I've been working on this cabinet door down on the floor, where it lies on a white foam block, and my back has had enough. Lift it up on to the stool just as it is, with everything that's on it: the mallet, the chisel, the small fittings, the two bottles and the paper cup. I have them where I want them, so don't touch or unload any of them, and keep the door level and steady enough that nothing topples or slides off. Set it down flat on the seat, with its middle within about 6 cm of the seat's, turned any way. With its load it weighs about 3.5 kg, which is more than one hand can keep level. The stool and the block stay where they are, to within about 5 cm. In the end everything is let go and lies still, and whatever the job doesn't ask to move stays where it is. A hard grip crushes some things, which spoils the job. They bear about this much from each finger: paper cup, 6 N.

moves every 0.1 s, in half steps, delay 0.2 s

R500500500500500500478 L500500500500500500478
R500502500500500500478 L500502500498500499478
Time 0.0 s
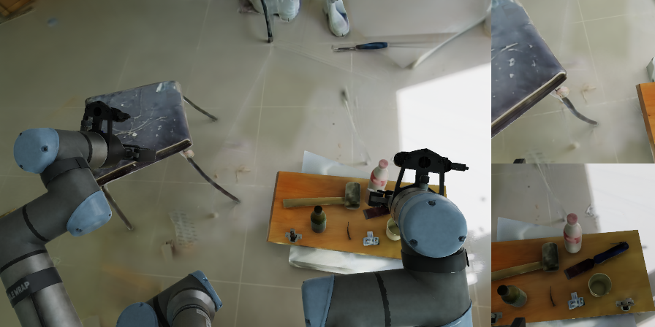C560 R552693331514588546596500472087 L405690374515587547595499469087

R503506499501502503478 L504508500497498496478
R505510498502502505490 L507512499495494493490
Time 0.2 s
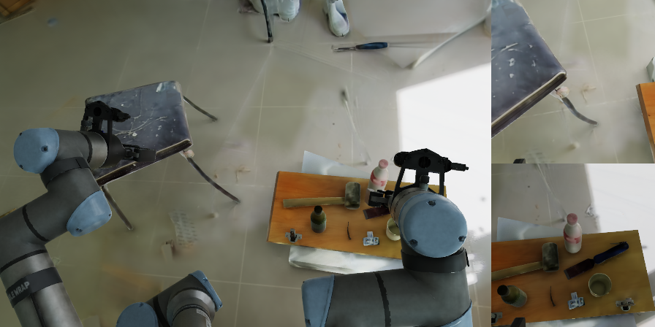C560 R552693331514588546596500472087 L405690374515587547595499469087

R513518498503504511491 L513526498489490487494
R518526496505506516500 L520538497483484480500
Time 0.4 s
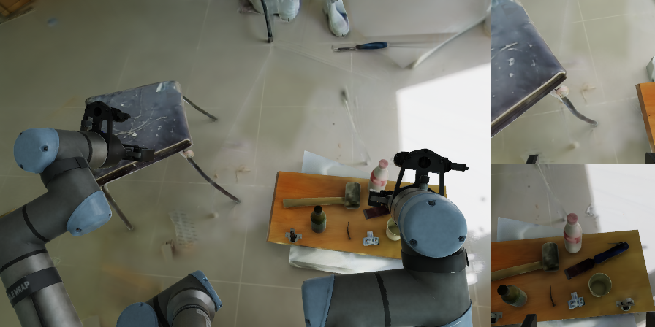C560 R552694331513588546596500472069 L405690374516587546595499470069

R528540494508508524500 L528556494475478471500
R536552492509510530500 L535570494467472464500
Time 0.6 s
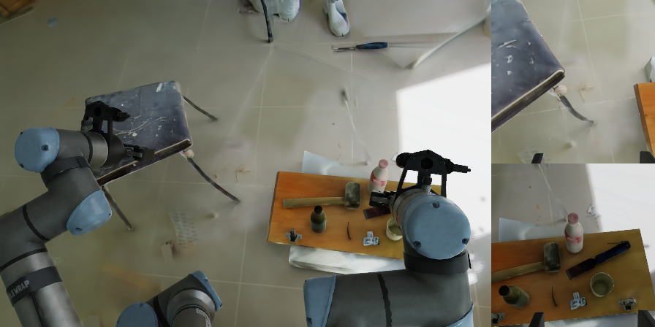C560 R552694331512587547596502471065 L406692374517588545596496472066

R547566488513512536500 L543586491460466456500
R557576487517512541500 L550598490454460451500
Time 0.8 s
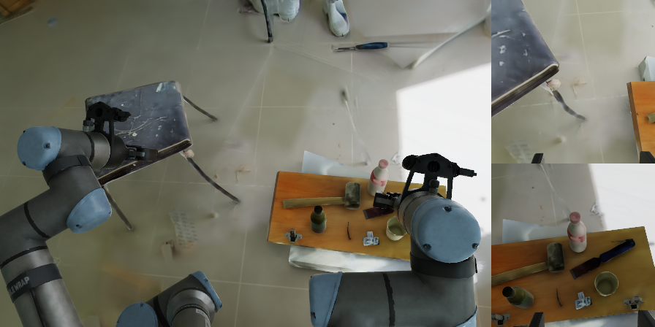C560 R554696330509587548595507470065 L407694374519589542597490476066

R564586486521514542500 L556606489448456448500
R569592484523514546500 L560612489444452443500
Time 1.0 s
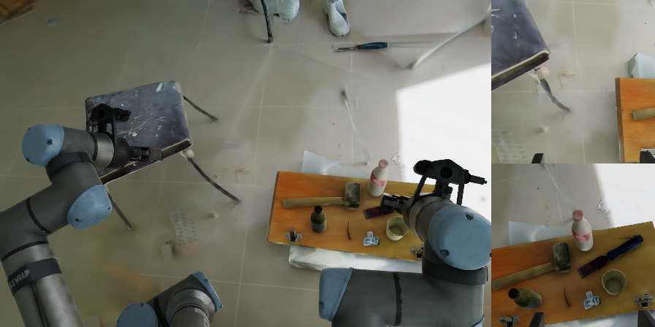C560 R556700330504587550594514468065 L409699373525590537597480484066

R573596482525516547500 L565616489441450444500
R576598481528516551500 L565616492439450443500
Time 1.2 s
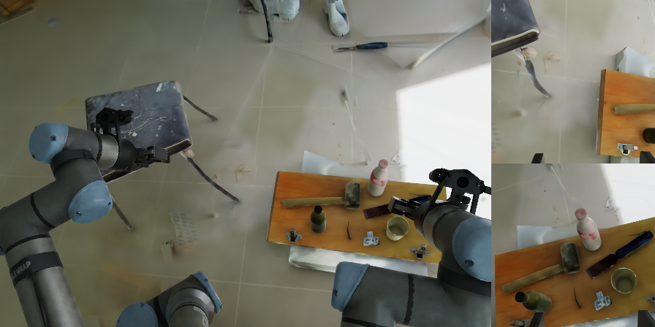C560 R560705329497585553591524466065 L412706373531590530595469495066

R576598479529516552500 L567616492438450442500
R577596477531516553500 L566614494437450444500
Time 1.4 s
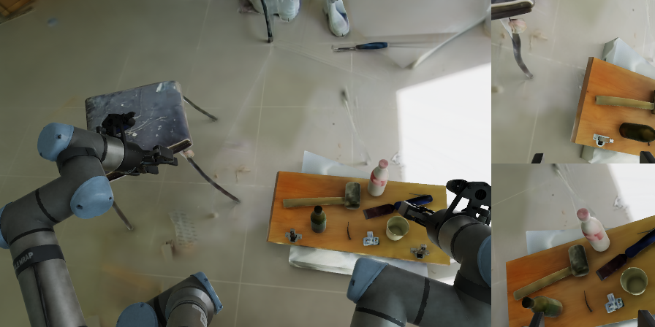C560 R564711328491582557587535465065 L416712372539589523590458509066

R577594475535518554500 L568614495437450444500
R576592472535518554500 L567612497435450443500
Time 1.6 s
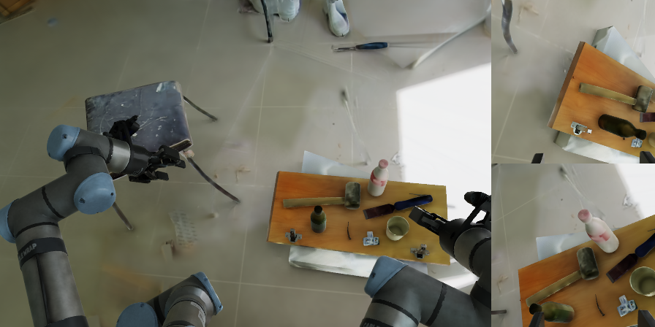C560 R568717327484577562581546464065 L420719372548586516583449524066

R575590469536518555500 L566610499435450443500
R574588467538518556500 L565608500434452445500
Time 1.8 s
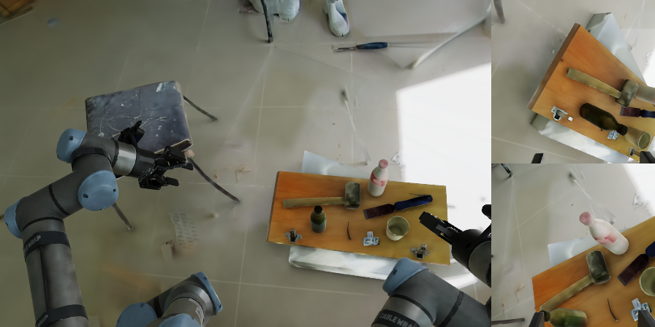C560 R573723326478570568574557465065 L424726372556582510573444539066

R571588465538518556500 L564606502434452445500
R568588461540518557500 L563604504432452444500
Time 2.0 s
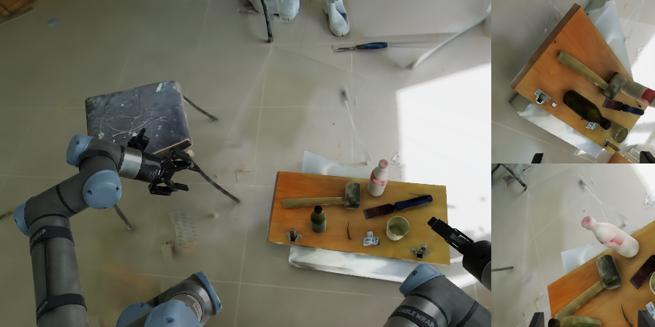C560 R577728325473562573566568467065 L428733372565576506562443554066

R565588458540516557500 L563602506432454444500
R564590455540516557500 L562598508431454446500
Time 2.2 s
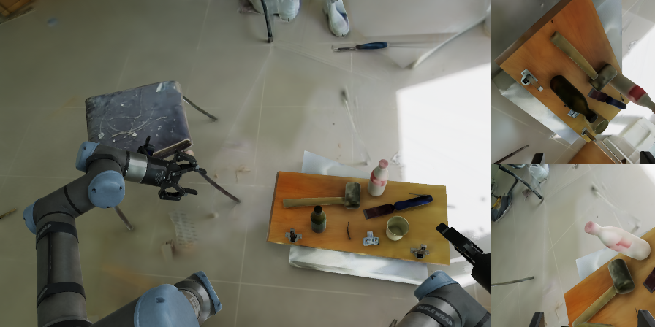C560 R582734323469553579556577470065 L432739372573568503549445567066

R562592451540516557500 L561596509431454446500
R560594450540516557500 L560594511431454446500
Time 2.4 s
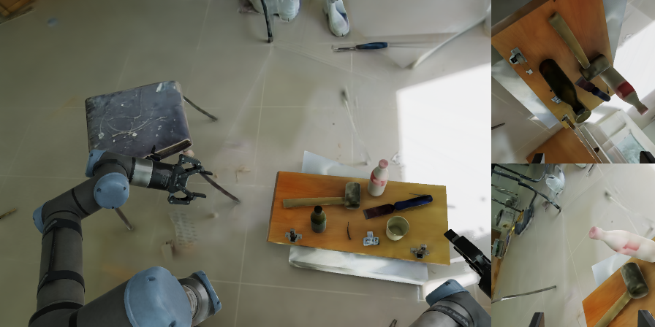C560 R586739321466542584545586475065 L436746372580560502536450579066

R557600447541518555500 L558592510430454448500
R556606446542520554500 L557592512430454448500
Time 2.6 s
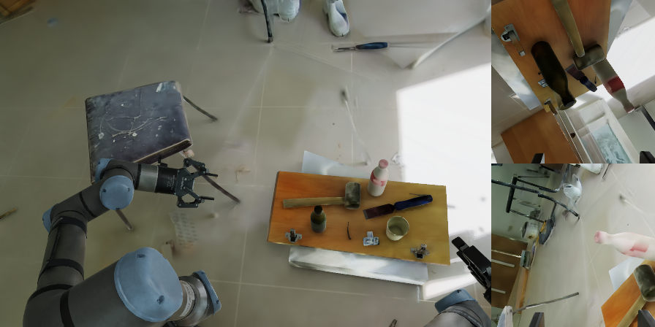C560 R590745318464531588534592481065 L439751373586550502523458588066

R554614445543522552500 L554590513428456448500
R552622444541524551500 L552588514428456448500
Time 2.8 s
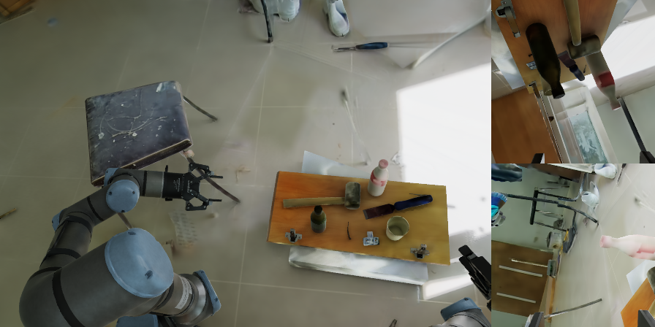C560 R593750315464519591522597488065 L443757373591541504510470595066

R549632445541526546500 L548588516428456448500
R550642447538530545500 L547588518427456450500
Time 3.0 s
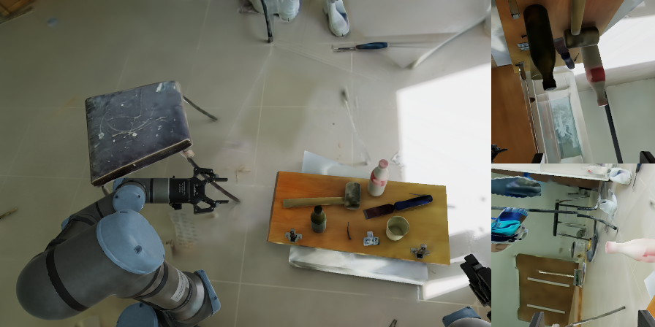C560 R596757312466507594510599496065 L446763374595531507498484599066

R548652453534532538500 L543588521427456450500
R546660456530536534500 L542590522426456452500
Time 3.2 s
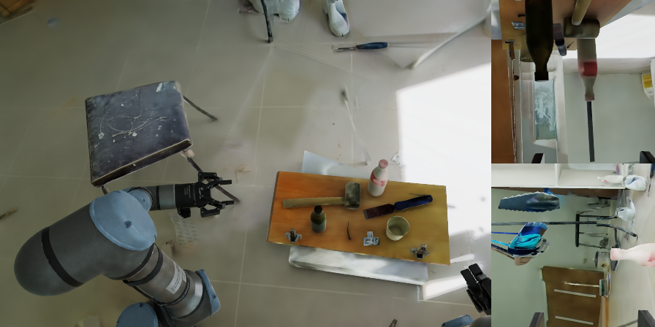C560 R599765309471496596500600504065 L449768375597522512488500599066

R540662467523536526500 L539592525425458454500
R536664474517538520500 L535596528425458454500
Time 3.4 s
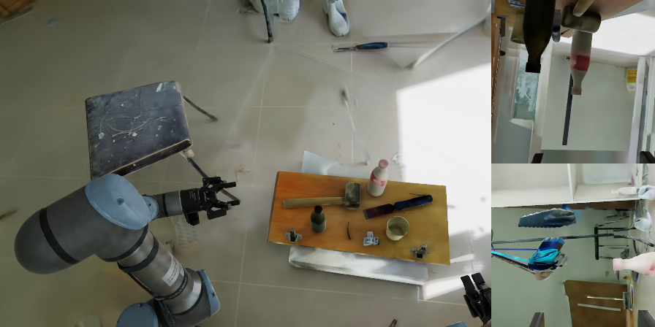C560 R602773306478486597492599512065 L452773377597515518480516597066

R530658486509536514500 L531602532423460453500
R525654495502534510500 L529606535422460455500
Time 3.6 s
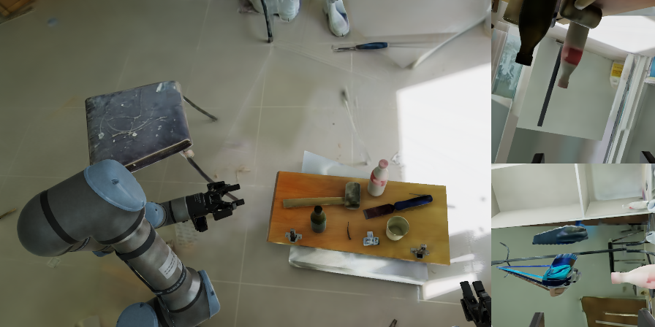C560 R604783304486480597487597518065 L454778378596508525474533591066

R520646506495532504500 L524614540422460455500
R514640516491528500500 L520622547422462455500
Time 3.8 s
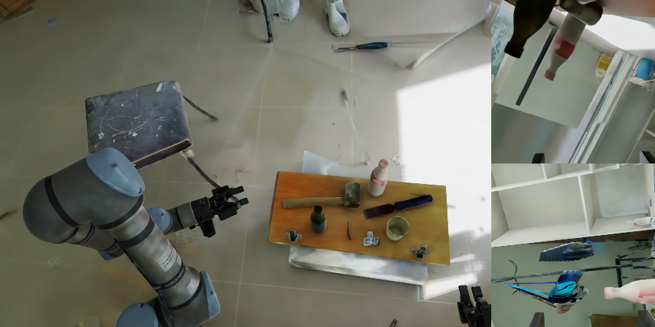C560 R606792303494477597485596522065 L456784380595504532470550582066

R508632527486524497500 L519632553422462455500
R505626534481520492500 L519638558424464455500
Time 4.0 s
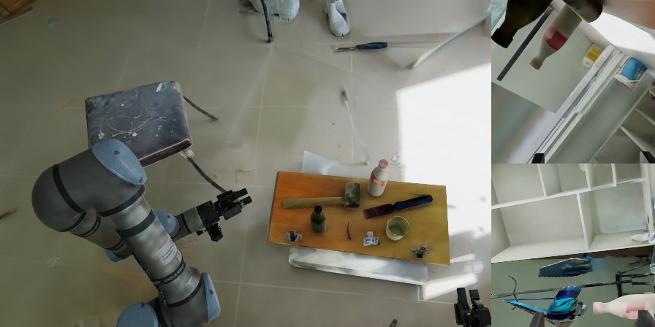C560 R608801303501477597486596523065 L458791383592500540470565570066

R499618540478516491500 L519644562427464455500
R495612547475512487500 L521650568428466453500
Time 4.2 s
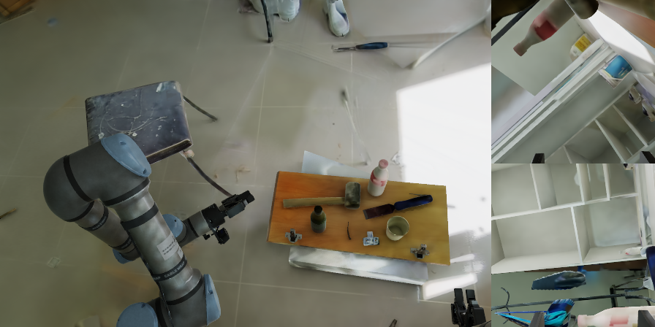C560 R608809304506480598487597521065 L459798386588499547471578555066

R493600553473508486500 L522646570433470456500
R492592554473506486500 L524642571439472457500
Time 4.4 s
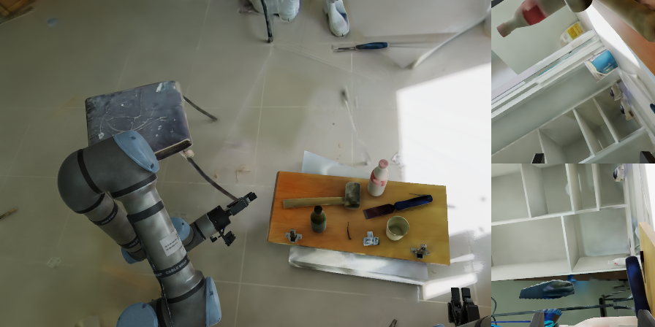C560 R609816306510484598490598517065 L460807390584499554476588540066

R490576553475502487500 L522624566450476462500
R490564549480502487500 L523608560457480466500
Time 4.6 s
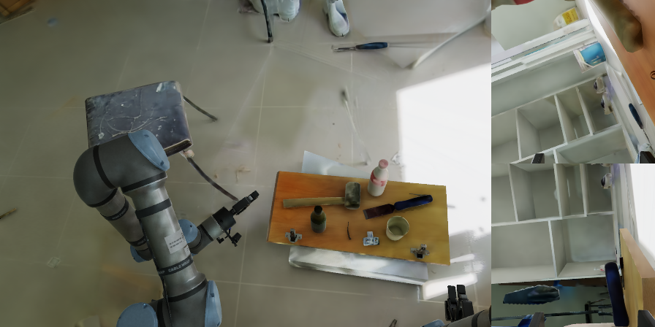C560 R608823309511489599493599512065 L461816394580499560482595526066

R492550541483500489500 L520582549467484473500
R492538532487500491500 L518564539475488478500
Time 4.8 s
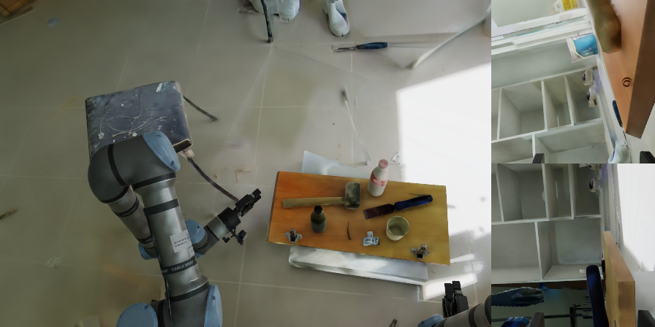C560 R608827313512494599496600507065 L463823398577500564489598514066

R494526524491498495500 L513542527482492486500
R496518516495498497500 L509528516489496490500
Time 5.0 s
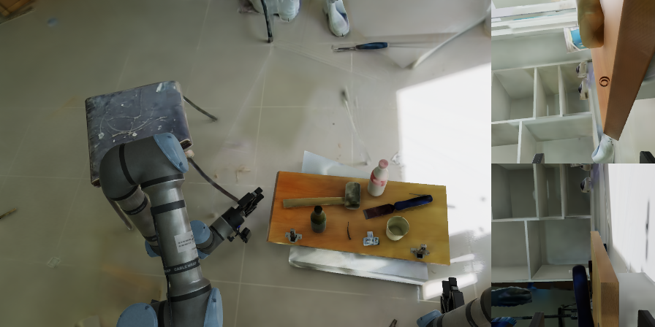C560 R607831315512497599498600503065 L464829401575500567495600506066

R497510510 L506516510494498495500
R499506506 L503510504
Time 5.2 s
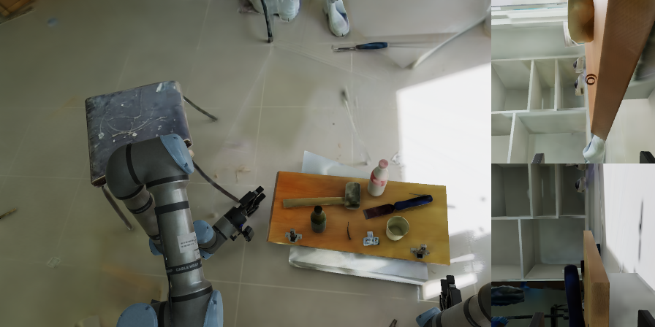C560 R607832317512499599499600501065 L465832403573500568498600502066

R501504503 L502506501
hold
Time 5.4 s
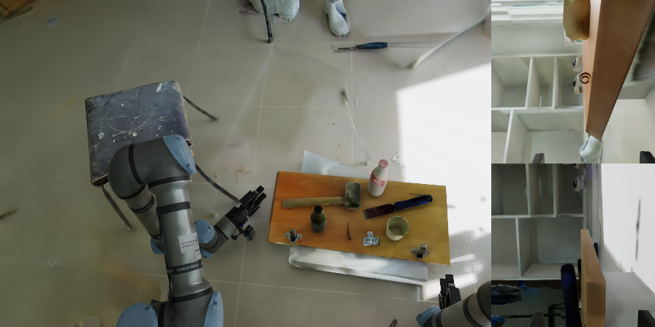C560 R607833317511500599500600500065 L465833404573500568500600500066

hold
hold
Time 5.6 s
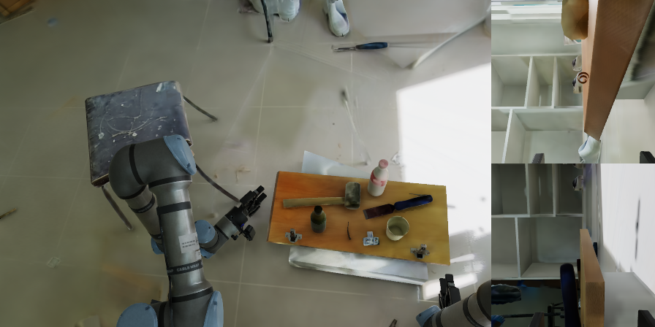C560 R607833318511500599500600500065 L465833404573500568500600500066

hold
hold
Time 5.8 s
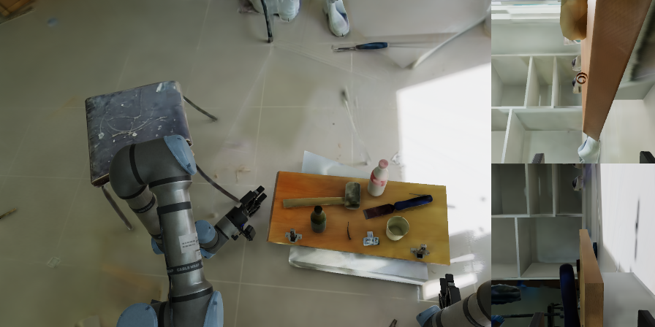C560 R607833318511500599500600500065 L465833404573500568500600500066

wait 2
L500500500500504500500
R503500508 L507500504500512500500
R507500517 L514500507500520500500
R510502546 L534500518500530500500
R515502571500498500500 L551500527502538501500
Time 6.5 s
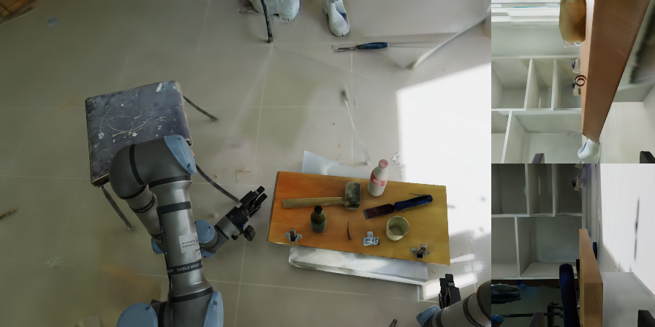C560 R607833318511500599500600500065 L466834404574500567500600500066

R516502594500498500494 L570500535502540501494
R516502610500496500494 L581500538500542500494
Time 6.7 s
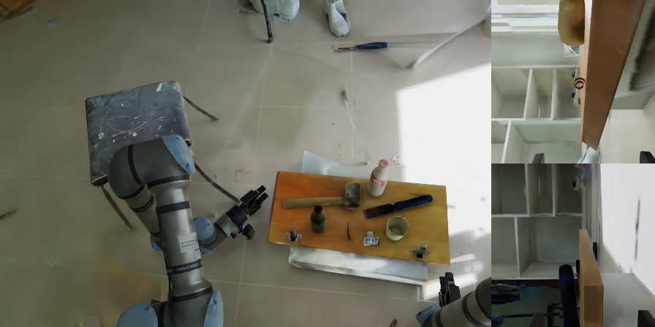C560 R607834320511500599500600500065 L467834405578500563500600500066

R514500607500498500485 L581498536500534500485
R514498598500498500485 L573498534500528500486
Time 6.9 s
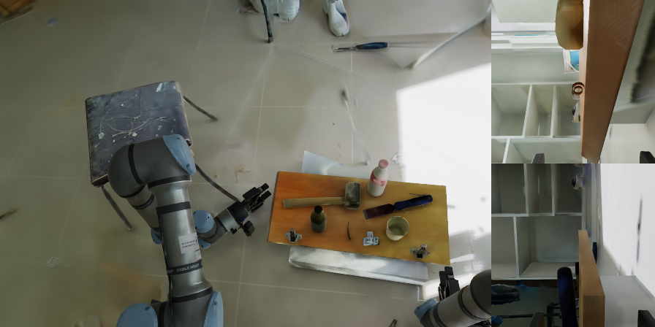C560 R608834325510500599500600500065 L471834407583500556500600500066

R510498575500498500479 L555496524500520500480
R508496554500498500480 L540496519500512500481
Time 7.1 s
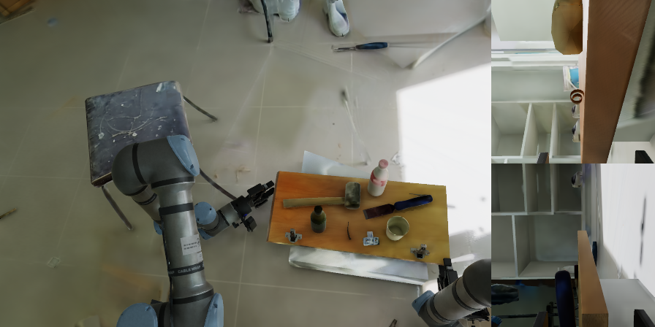C560 R609834331510500600499600500060 L476834409587500549500600500060

R505496534500500500460 L526496511500508500460
R503496520501500498460 L516498508500504500460
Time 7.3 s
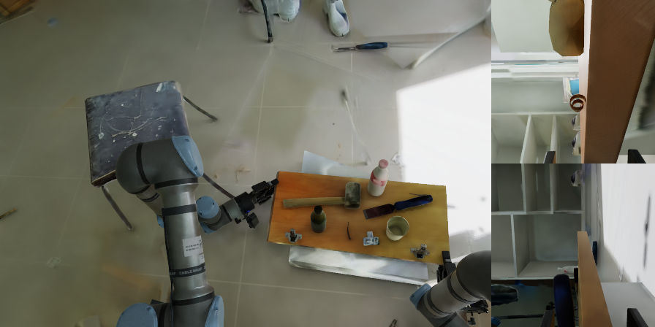C560 R610834336509500600499600500051 L479834410589500545500600500051

R502496513501500498460 L509498505500502500460
R503498508501500498460 L505498503500502500461
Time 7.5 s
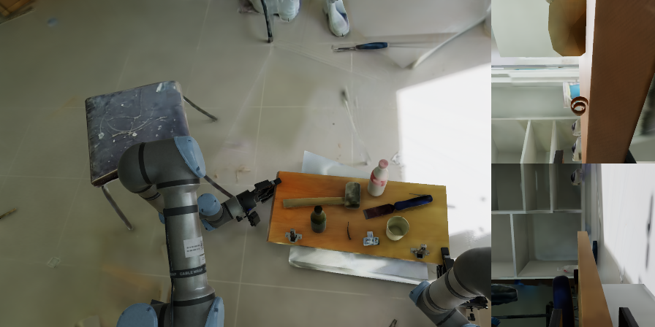C560 R610834339509500600499600500040 L481834411590500544500600500040

R502498505501500498473 L504498502500500500476
R503496504501500498482 L502498501502500501483
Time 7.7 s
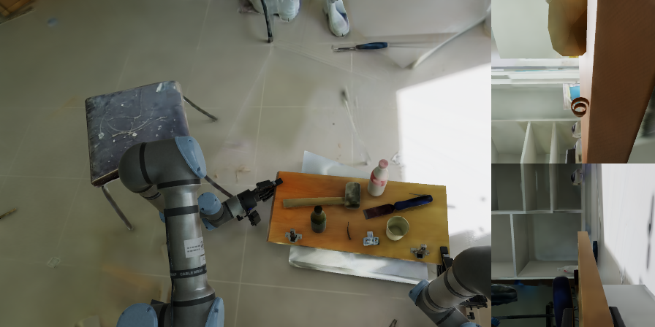C560 R610834339509500600499600500022 L482834411590500543500600499021

R501496503500500500482 L502498501502500501483
R501496503500500500482 L502498501502500501483
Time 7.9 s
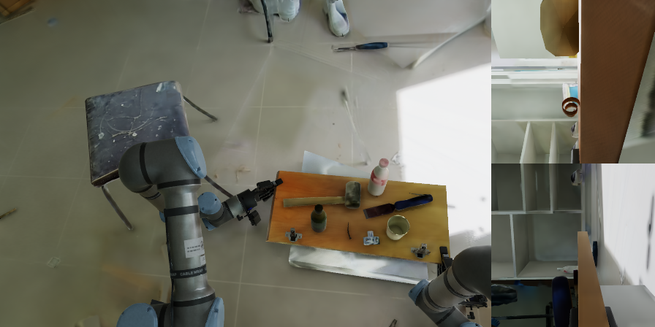C560 R610834340509500600499600500018 L482834412590500543500600499017

hold
hold
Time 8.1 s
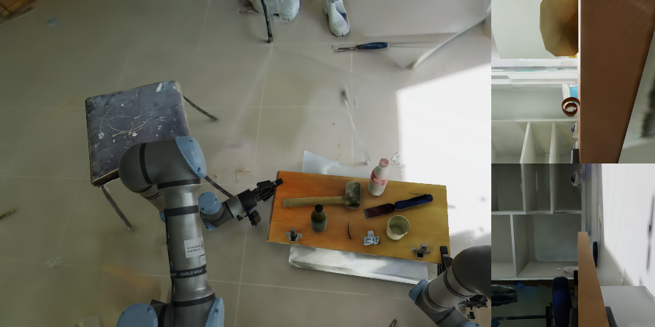C560 R610834340509500600500600500018 L482834412590500543500600500017

hold
hold
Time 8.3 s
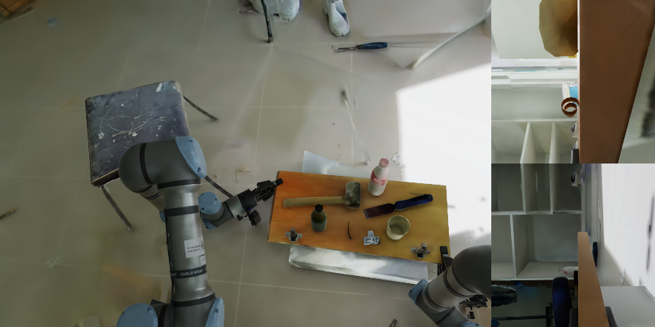C560 R610834340510500600499600500018 L482834412590500543500600500017

R500494500 L500494500
R500492500 L500492500
R500482500 L500482500
R500472500501500503490 L500472500504500500490
R500464500500500504490 L500464500
R500458500501500507490 L499458502506500501490
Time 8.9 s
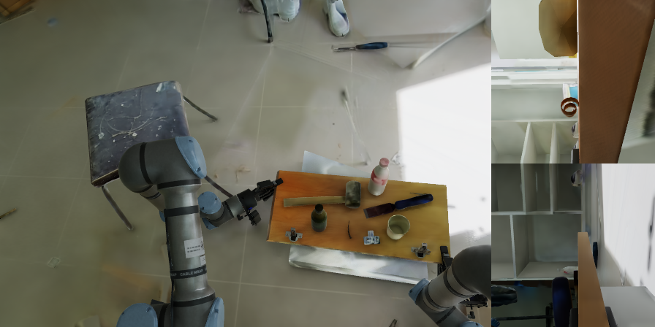C560 R610834340509500600499600500018 L482833412590500543500600500017

R500460500501500507490 L499462502505500503490
R500466500 L499466502505500503490
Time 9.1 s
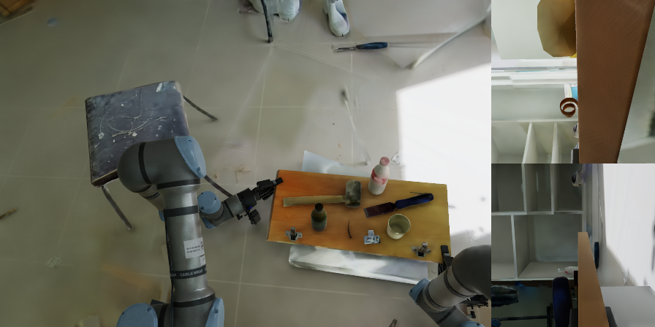C560 R610832340510500600499600500018 L482832412590500543500600501017

R500474500 L498476499
R500482500 L498484499
